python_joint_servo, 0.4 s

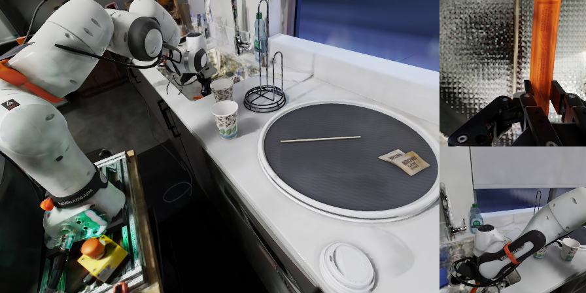R joints 34 66 14 -70 -16 143 87, 544 545 79, 5 14 -99, 59 79 15, 22. Camera 264 -495 676, 19 71 -67, 90 -40 -16
arm.servo_j([0.589, 1.160, 0.245, -1.219, -0.272, 2.497, 1.510])
arm.gripper.move(0.022)

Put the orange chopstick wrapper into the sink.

arm.servo_j([0.634, 1.260, 0.212, -1.102, -0.301, 2.517, 1.517])
arm.gripper.move(0.000)
